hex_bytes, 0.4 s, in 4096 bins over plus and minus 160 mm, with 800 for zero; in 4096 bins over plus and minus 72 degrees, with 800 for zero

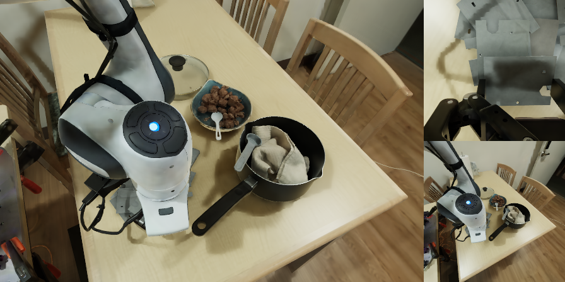R -83 556 244, -9 98 16, 53 -9 84, 75. Camera 586, 3 79 61, 100 -4 0

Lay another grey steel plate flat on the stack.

B6FA7E7FB85581049A472
